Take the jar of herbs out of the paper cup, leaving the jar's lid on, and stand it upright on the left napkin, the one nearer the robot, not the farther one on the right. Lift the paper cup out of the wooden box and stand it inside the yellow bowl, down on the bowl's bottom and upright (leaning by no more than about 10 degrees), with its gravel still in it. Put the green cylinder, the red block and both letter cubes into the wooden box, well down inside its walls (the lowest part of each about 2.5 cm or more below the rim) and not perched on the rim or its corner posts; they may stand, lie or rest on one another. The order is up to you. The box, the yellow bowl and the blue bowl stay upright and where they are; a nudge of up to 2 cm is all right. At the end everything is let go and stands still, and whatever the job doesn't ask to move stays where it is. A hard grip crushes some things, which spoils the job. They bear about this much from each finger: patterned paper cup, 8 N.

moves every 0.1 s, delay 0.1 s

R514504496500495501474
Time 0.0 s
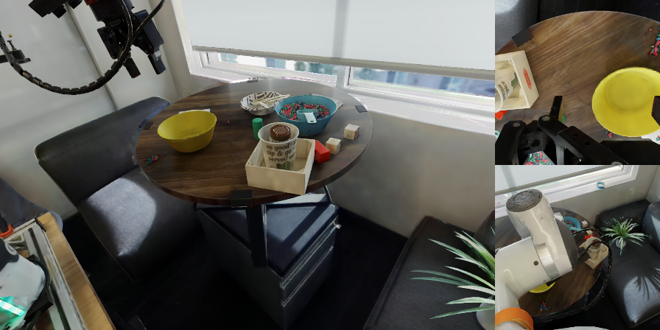C538 R441543380518598498416517552088e345463297

R527507492499491502474
R541510488499487503476
R550511487499485504487
R553512488499484504500
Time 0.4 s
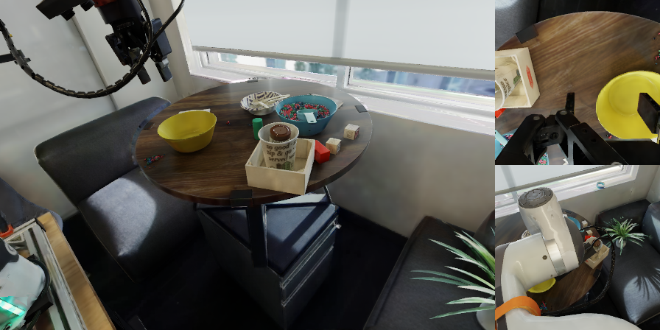C538 R447545377516599499412515546064e348463299

R553512490499483504500
R552512492499483504500
R551511494500483504500
R552511494500483504500
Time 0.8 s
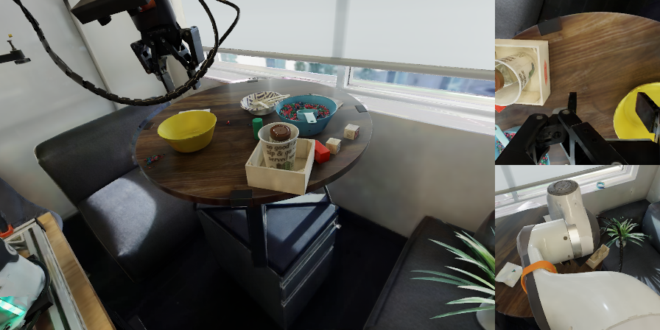C538 R461549373513599499406513531062e357462305

R552510494500483504500
R553511493500483504500
R553511493500483504500
R553512493500483504500
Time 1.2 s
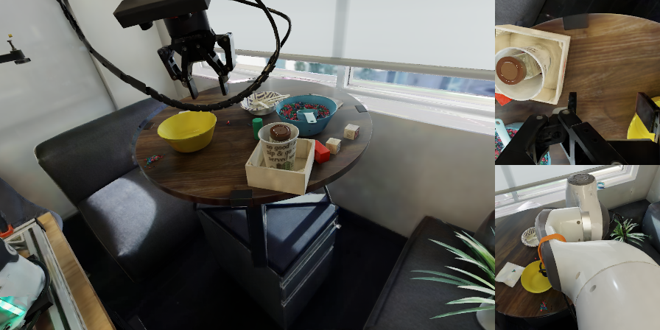C538 R475552369509600500402509516062e366462312

R553513492500484505500
R552513491499484505500
R548513490499485505500
R542511492499486505500
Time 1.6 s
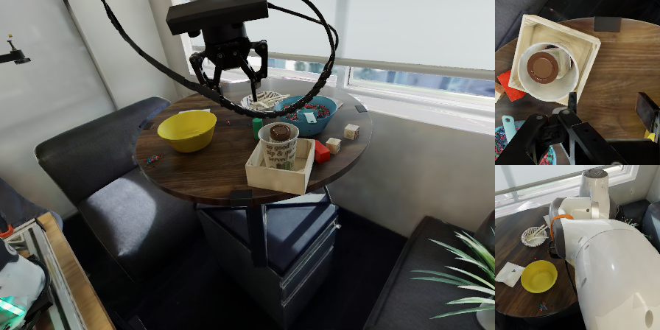C538 R489557367506600501400506500062e377464320

R533508494499489504500
R527506496500490504500
R522503497500492503500
R519502498501493503500
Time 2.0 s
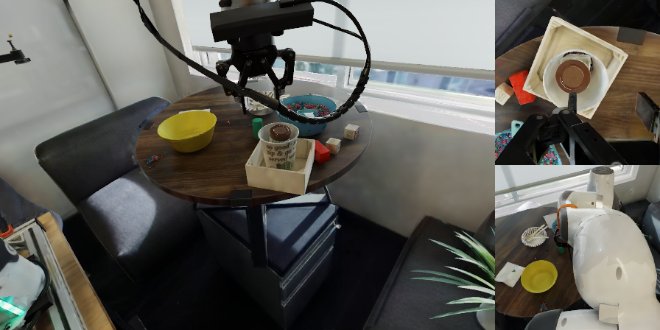C538 R499560364504600499401503490062e385468326

R516501498501494503500
R513501498501495503500
R511501498501495503500
R511501498501496503500
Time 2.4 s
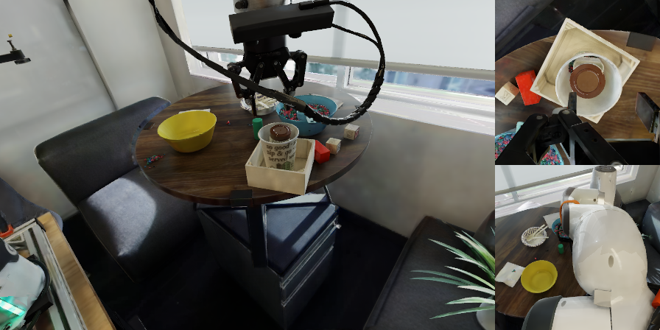C538 R503561364502600499401502485062e389470329

R510501498501496502500
R509501499501496502500
R506500500501497502500
R504499500501498502500
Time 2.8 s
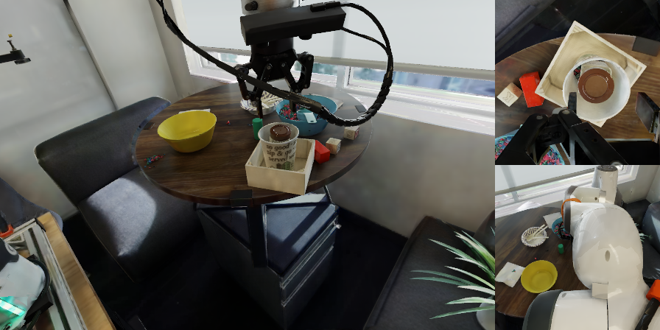C538 R506562363502600499402501482062e392471330

R502498501
R501497501
R500497501
R500497500
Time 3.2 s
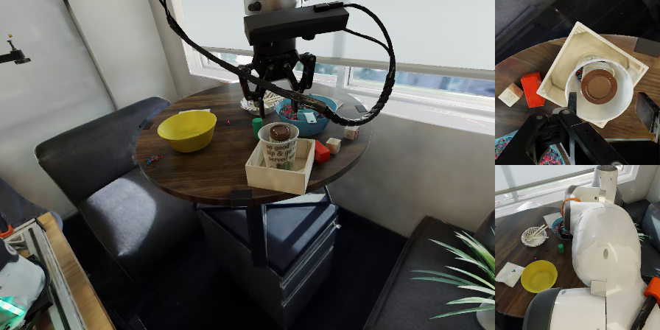C538 R506563363501600499402501481062e392472330

hold
hold
hold
hold
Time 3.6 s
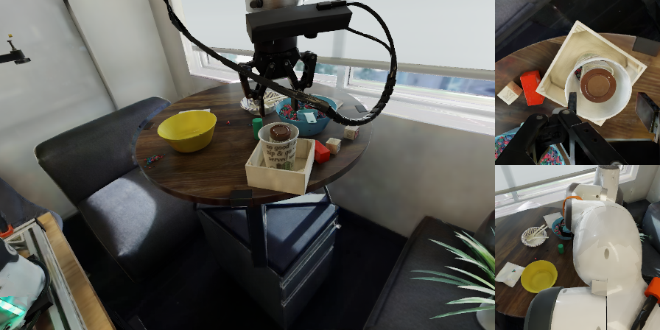C538 R506562363500600500402500480062e393472330

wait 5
R500508501
R501515501
R501517501
R501519500
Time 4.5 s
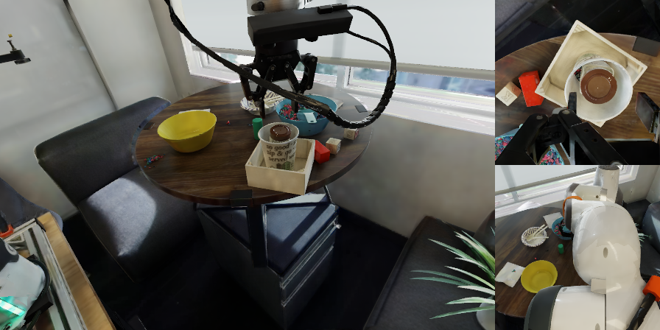C538 R506563363499600499402499480062e394473331

R502518500
R503517500
R502513500
R502512500
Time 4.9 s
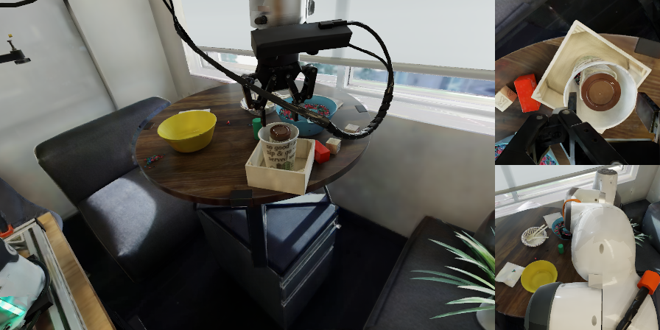C538 R506568363498600499402498480062e395474332

R501511500
R501510500
R501510500
R501510500
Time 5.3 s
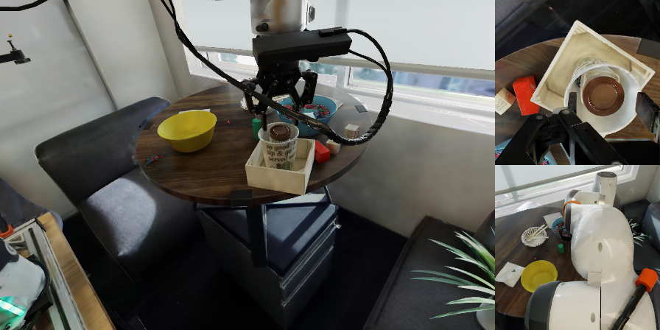C538 R507570363498600499402498480062e396474332

R501509500
R500507500
R500505500
R500504501
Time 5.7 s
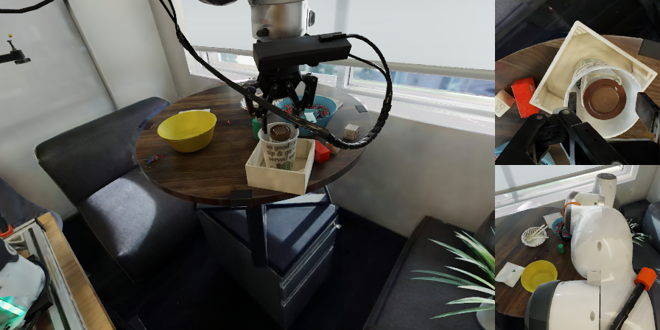C538 R507571363498600499402498480062e396475333

R500503501
R500503501
R499503501
R498501500
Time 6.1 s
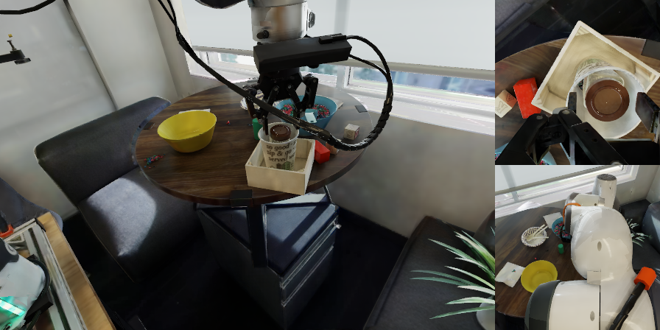C538 R507572363499600499402499480062e396475333

R498499500
R497497500
R497496500
R498496500
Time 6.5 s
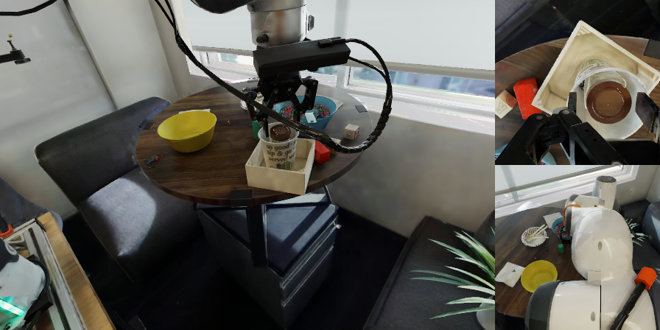C538 R507573363500600499402500480062e396474332

R498498500
hold
hold
hold
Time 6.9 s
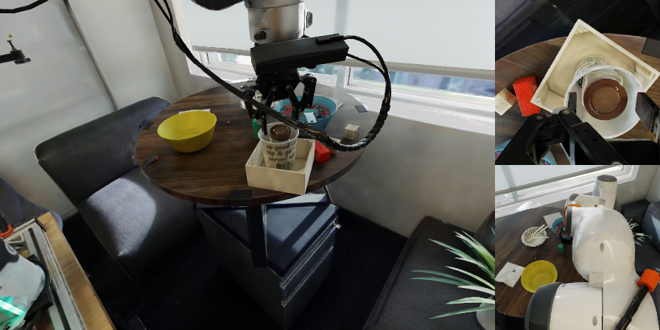C538 R507572363500600500402500480062e395474332

hold
hold
hold
R502500500500500500460
R502501500500500500460
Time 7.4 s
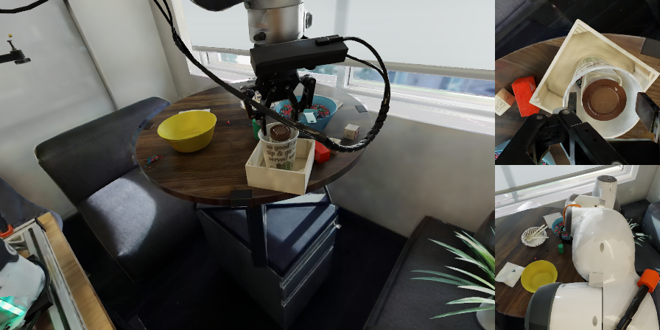C538 R506572363500600500402500480061e395474332

R502500500500500500460
R502500500500500500460
R501486500500500500460
R501472500500500500460
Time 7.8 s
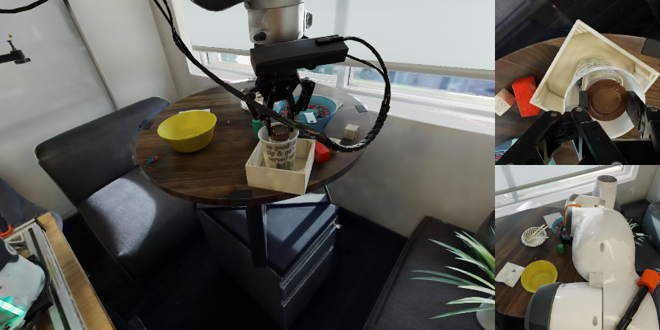C538 R506572363500600500402500480043e395474332

R501451500500500500460
R499432499
R498420498499499501490
R498416496498498501490
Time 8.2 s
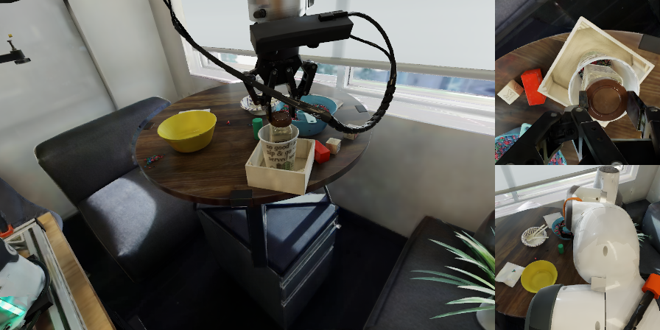C538 R507562364501600502402501480043e394473330

R490433507497495500490
R483452518497492500490
R478470524496491500490
R473484530496490500490
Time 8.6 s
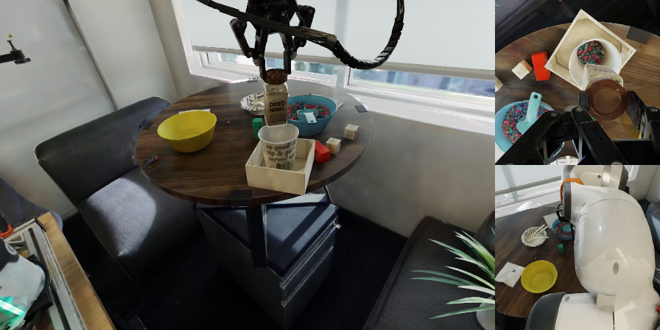C538 R505543367501600503403502475043e390470328

R471491532495489500490
R469494532496489500490
R466496531496489500490
R464496531496489499490
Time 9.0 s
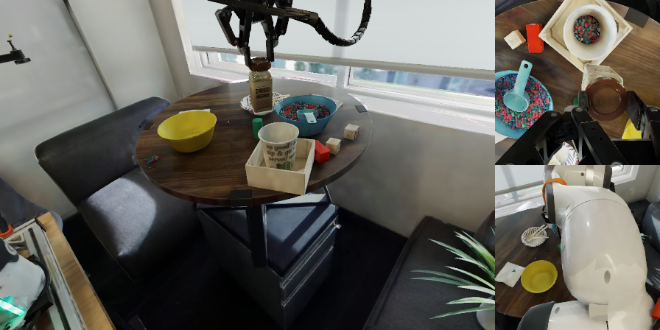C538 R498541379502600502407502465043e387469329

R465495529496490499490
R465495530497490498490
R467495530497490498490
R468496530498490497490
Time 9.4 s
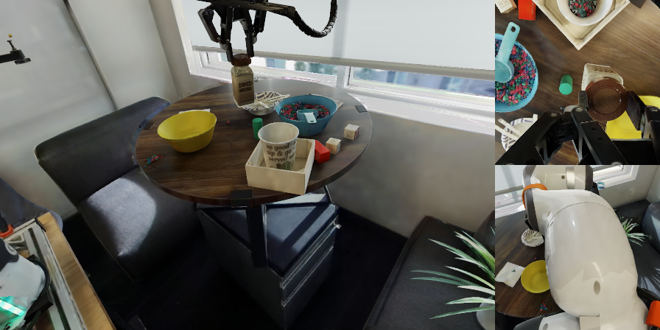C538 R488540390501600500411501454043e384468330

R470497531498490497490
R470497532498490497490
R471497531498490497490
R472497531498490496490
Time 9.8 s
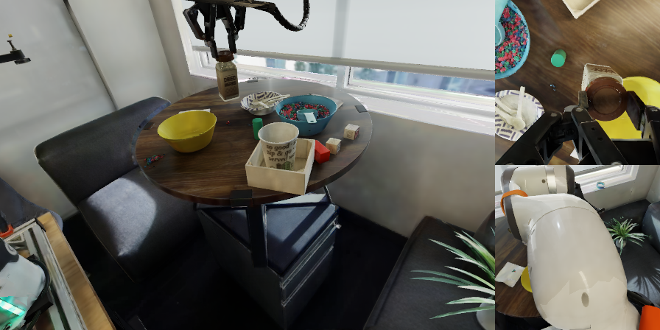C538 R478540401502600500417502444043e380467330

R472497532498490496490
R473497531498490496490
R473497532498490496490
R474497532498490496490
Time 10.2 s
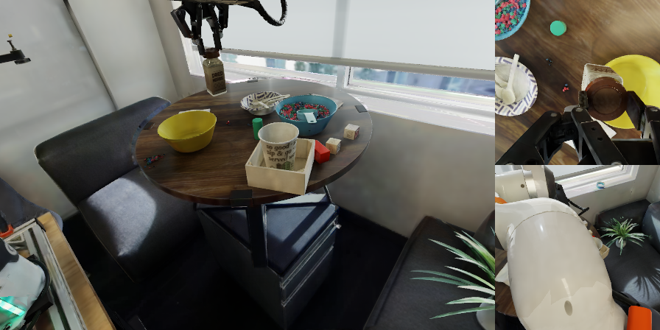C538 R469540413503600500424503436043e378467332

R475497531498490496490
R475498532498490496490
R476498533498490496490
R477499534498490496490
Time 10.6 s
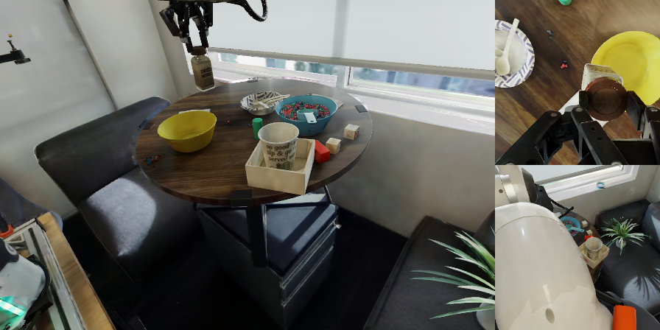C538 R459540423505600500431503428043e376467334

R479504535498490497490
R480508536498490497490
R483512536498490496490
R486519536497490496490
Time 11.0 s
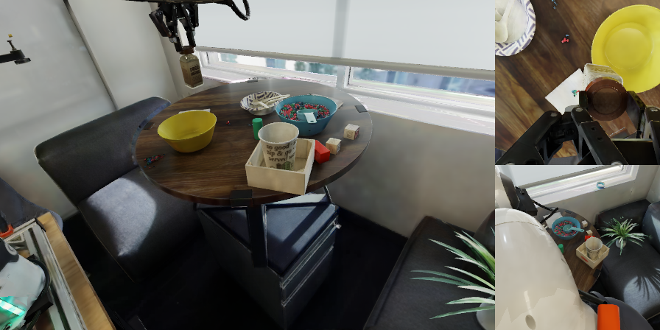C538 R449541433506600501439504421043e375467336

R487524535498490496490
R488527534498490496490
R490532531498489496490
R491536527498489496490
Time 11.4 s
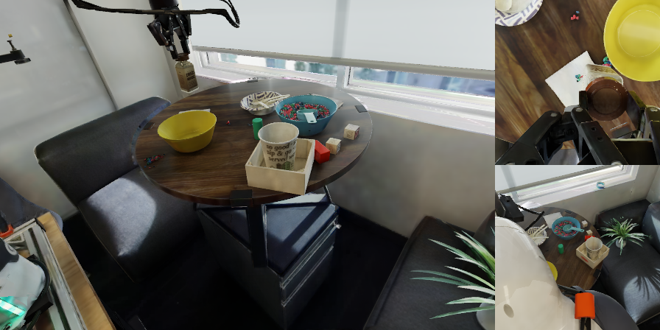C538 R442548443507600501448504415043e375469340

R492538524498489497490
R492540522498490497490
R492540521498490496490
R492537520498490496490
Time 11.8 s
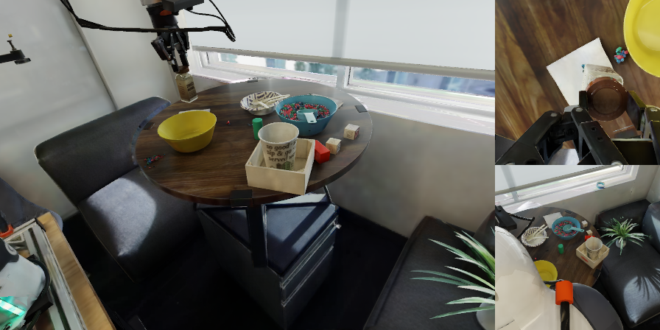C538 R438559450508600501458504410043e377471345

R495526515499492497490
R497522513499494497490
R499518511499495497490
R499517510499496497490
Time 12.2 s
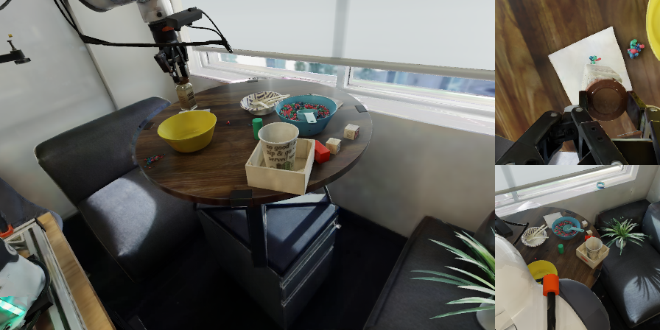C538 R434568455509600501465504406043e378474349

R499515509499496497490
R500514508499497497490
R501512507499498497490
R501510506499499497490
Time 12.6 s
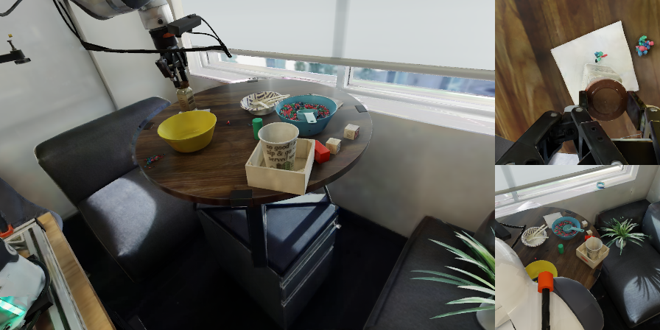C538 R433573457509600501468504405043e378475351

R501510506
R501509506
R501510506
R502508505
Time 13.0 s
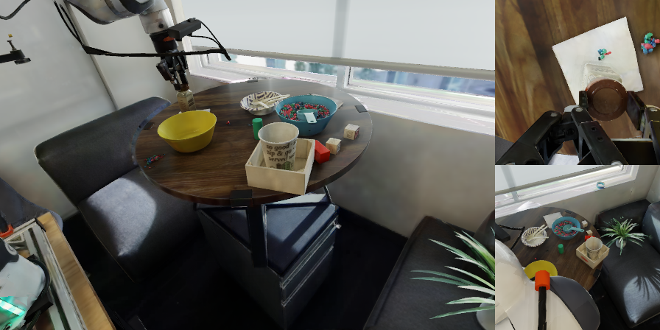C538 R432575458509600501469504405043e378476352

R503505503499501497490
R504503502499501497490
R504502502499502497490
R504502502499502497490
R504502502499502497490
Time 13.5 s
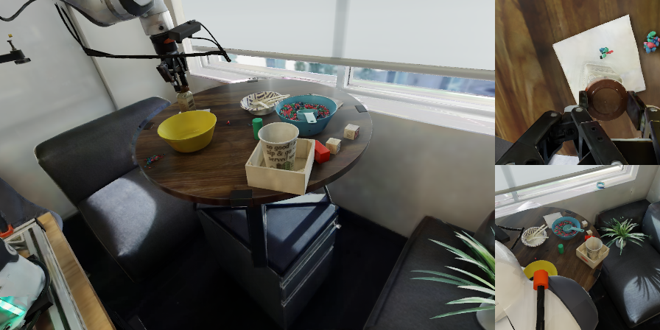C538 R431576459510600501470504405043e378476353

R503502502
R503502502
R504502501
R504502501
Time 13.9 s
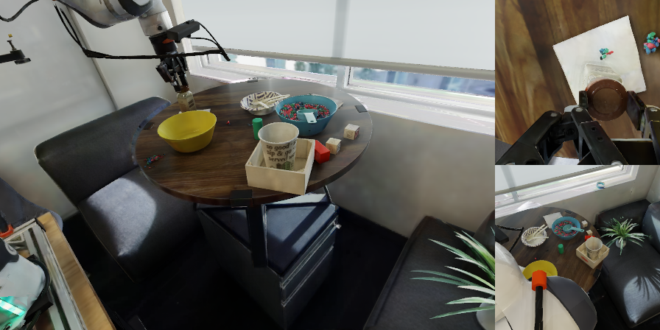C538 R431576459512599500469504405043e378476353

R504502501
R503502501
R502502501
hold
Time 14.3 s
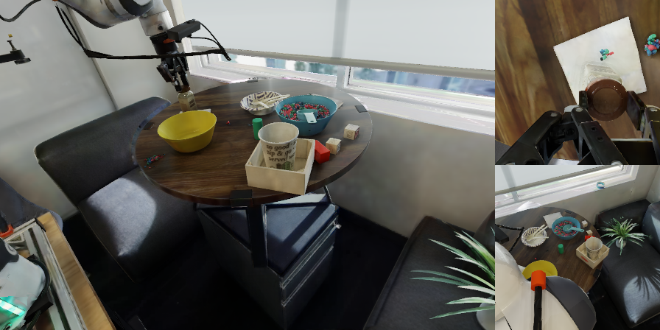C538 R432576459512599500468504405043e378477354

hold
hold
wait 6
R499501500500500501540
R499502500500500501540
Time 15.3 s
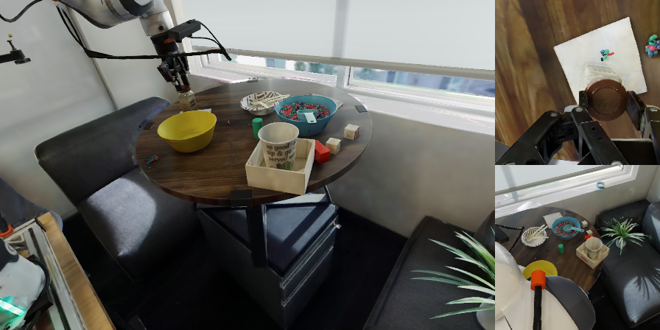C538 R432577459512599500468504405043e378477354

R501489496500500501540
R504475494500500501537
R512468482499501497528
R519468468496502494519
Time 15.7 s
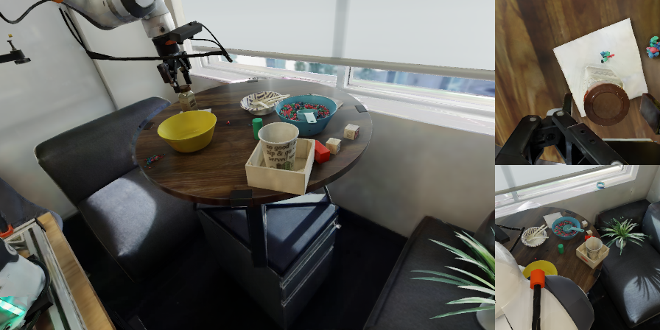C538 R434577460513599500468504406075e379477354

R521473458494503492509
R521478451493504490500
R519481447492505489500
R516483446492505490500
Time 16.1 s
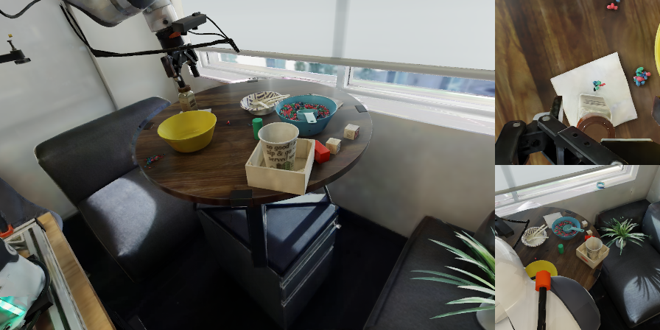C538 R443573453522598495466503406088e378476352

R515484444492506490500
R516483444492506489500
R515484445493506489500
R515484445493506489500
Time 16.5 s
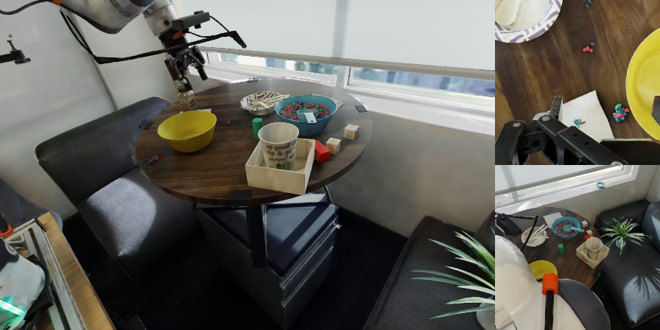C538 R452572441533594487462500407088e378474349

R515485445493506489500
R515485446493506490500
R515485446493506489500
R516485446493506489500
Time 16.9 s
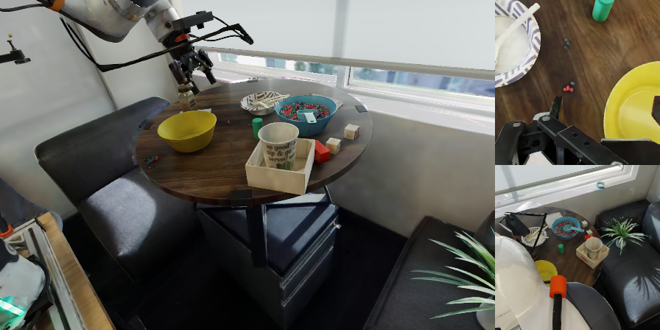C538 R460572429542588478458498409088e377472346

R515486447494506489500
R515486447494506489500
R516486446494506489500
R515486447494506489500
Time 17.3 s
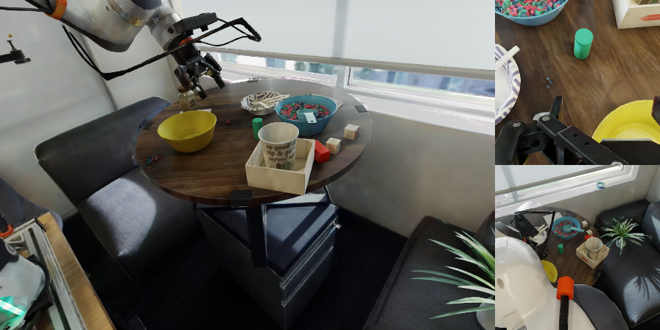C538 R469571418551581471454497411088e377471344

R516486447494507489500
R517487446494507488500
R516487448494507488500
R517490448494506488500
